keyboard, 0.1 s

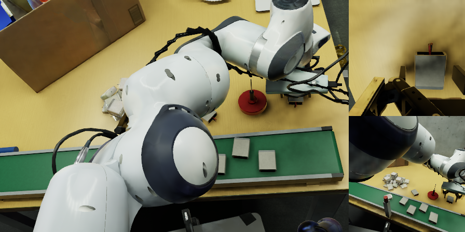R 150 857 557, 9 100 -1, -98 9 19, 67. Camera 871, -19 84 52, 98 22 0

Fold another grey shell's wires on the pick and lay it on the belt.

> a1
